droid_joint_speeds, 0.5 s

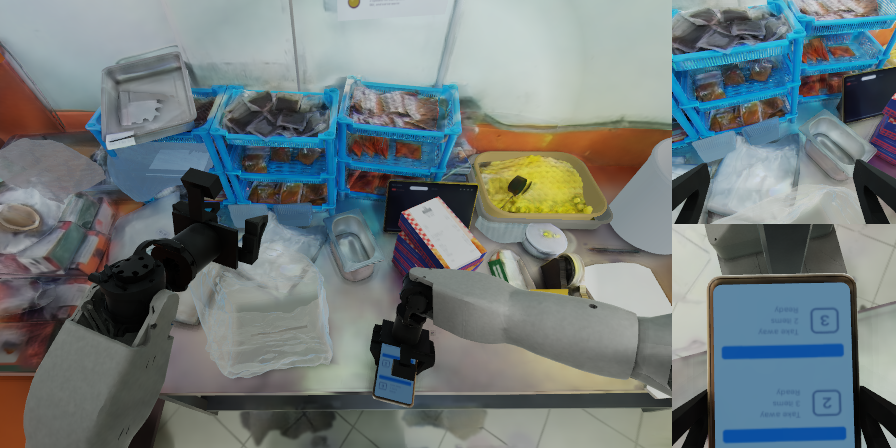R joints -44 -40 87 94 17 22 76, 334 -77 58, -46 11 -88, 25 97 -1, 88. L joints -13 28 3 -136 33 54 -1, 491 221 409, 85 -31 -43, -34 -94 0, 89. Torso joints -103. Base. Head 0 55. Camera 161 60 849, 58 0 -82, 0 -100 0

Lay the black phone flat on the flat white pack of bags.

[-0.12, -0.19, -0.25, 0.43, -0.35, -0.64, 0.12, 0.11, 0.00, 0.00, 0.00, 0.00, 0.00, 0.00, 0.00, 0.01, 0.000, 0.000, 0.000, 0.000, 0.00, 0.00]
